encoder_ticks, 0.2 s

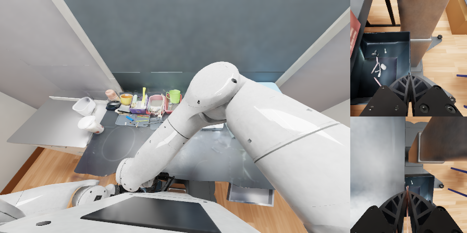R joints -12 -109 -40 -102 -51 -42 43, 83 115 40, -7 -3 -100, -100 0 7, 1. L joints 119 -14 -34 -115 5 6 -8, 6 185 -38, 0 -50 -87, -100 0 0, 2. Camera 91 -18 630, 53 8 -84, 7 -100 -5
1916,811,1594,892,1471,1567,2539,1,3397,1886,1664,745,2106,2117,1956,2

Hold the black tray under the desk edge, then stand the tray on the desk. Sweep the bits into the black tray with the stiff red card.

1940,827,1613,878,1478,1554,2535,0,3416,1887,1678,747,2120,2115,1983,0
